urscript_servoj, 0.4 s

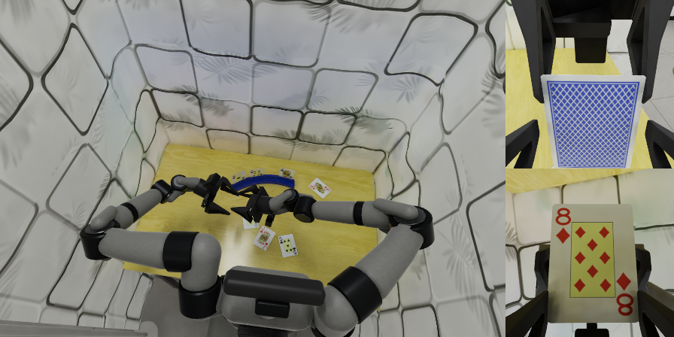R joints -84 40 -103 -119 -108 7 1, 310 114 284, 20 87 -46, -96 27 7, 62. L joints -42 76 -66 -103 54 -30 -78, 314 136 256, -28 -93 -23, -96 27 8, 76. Camera -83 43 1210, 49 3 -87, 11 -99 3
servoj([-1.4660, 0.6995, -1.7978, -2.0700, -1.8853, 0.1176, 0.0136]) # right
rq_move(81) # right
servoj([-0.7314, 1.3273, -1.1434, -1.7930, 0.9487, -0.5276, -1.3561]) # left
rq_move(38) # left

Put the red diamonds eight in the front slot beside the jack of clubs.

rq_move(96) # right
servoj([-0.7315, 1.3387, -1.1165, -1.7406, 0.9930, -0.5435, -1.4370]) # left
rq_move(33) # left
